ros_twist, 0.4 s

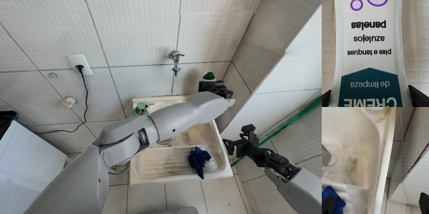R 419 -314 149, 78 15 -60, 18 -98 -1, 89. L 701 -244 232, 87 -5 -49, 6 100 0, 73. Base. Head -5 55. Camera 166 55 783, 59 -6 -81, -9 -100 1

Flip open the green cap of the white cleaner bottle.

right_twist: {linear: {x: 0.001, y: 0.000, z: 0.002}, angular: {x: 0.00, y: 0.00, z: 0.00}}
right_gripper: {position: 0.055}
left_twist: {linear: {x: -0.005, y: 0.000, z: 0.006}, angular: {x: 0.00, y: 0.00, z: -0.02}}
left_gripper: {position: 0.032}
cmd_vel: {linear: {x: 0.000, y: 0.000}, angular: {z: 0.000}}
head: {pan: 0.00, tilt: 0.00}
